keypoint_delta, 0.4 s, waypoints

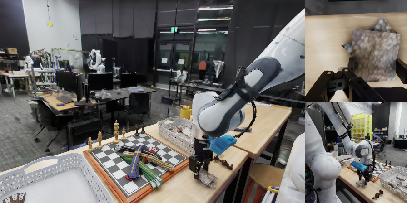R 229 429 519, 9 99 -11, -77 0 -64, 63. Camera 443, 1 24 97, 100 -6 0

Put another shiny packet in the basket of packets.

R500501504464500467536500527
